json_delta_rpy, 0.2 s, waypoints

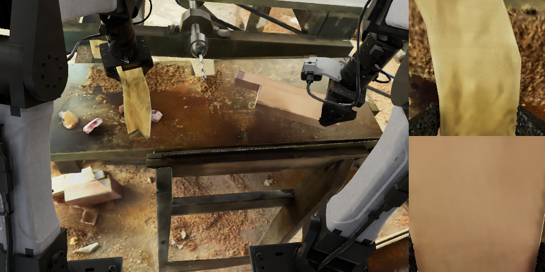R 308 -334 80, 4 12 -99, 88 -47 -2, 87. L 459 116 60, 22 3 -98, 25 -97 3, 61. Camera -88 3 564, 57 -8 -82, -9 -100 4

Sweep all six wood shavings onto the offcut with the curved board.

{"right": {"position": {"x": 2.5, "y": 5.5, "z": 6.9}, "rotation": {"roll": 1.7, "pitch": -1.7, "yaw": 7.1}, "grip": 0.49}, "left": {"position": {"x": 1.7, "y": -26.0, "z": 5.7}, "rotation": {"roll": 2.5, "pitch": -1.0, "yaw": 7.4}, "grip": 0.61}}
